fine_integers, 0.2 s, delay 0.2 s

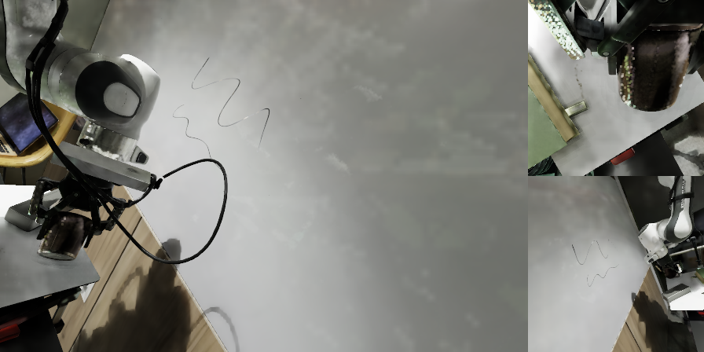R 353 -49 106, -15 -29 -95, 91 -42 -1, 66. Camera 146 -447 510, 84 49 -25, 54 -65 53
35344,-4938,10649,24851,15858,-4219,6616

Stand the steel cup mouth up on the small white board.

34490,-3794,11142,27011,17194,1183,2552
